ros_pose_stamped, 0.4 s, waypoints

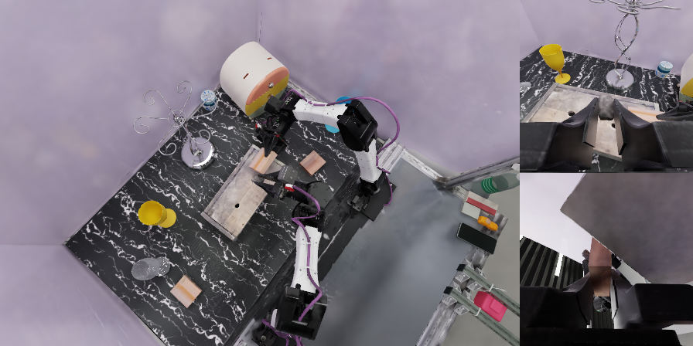R 373 -115 185, -5 99 -12, -67 -12 -73, 21. L 328 -8 274, 95 30 0, 30 -95 4, 22. Camera 207 161 1056, 16 -23 -96, -79 -62 1
right_pose: {position: {x: 0.3728, y: -0.1149, z: 0.1851}, orientation: {x: -0.704, y: 0.255, z: 0.258, w: 0.611}}
right_gripper: {position: 0.0207}
left_pose: {position: {x: 0.3280, y: -0.0077, z: 0.2741}, orientation: {x: -0.695, y: -0.123, z: -0.702, w: 0.093}}
left_gripper: {position: 0.0222}

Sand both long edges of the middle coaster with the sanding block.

right_pose: {position: {x: 0.3780, y: -0.1184, z: 0.2092}, orientation: {x: -0.581, y: 0.452, z: 0.433, w: 0.521}}
right_gripper: {position: 0.0000}
left_pose: {position: {x: 0.3265, y: -0.0154, z: 0.2701}, orientation: {x: -0.697, y: -0.123, z: -0.696, w: 0.118}}
left_gripper: {position: 0.0000}
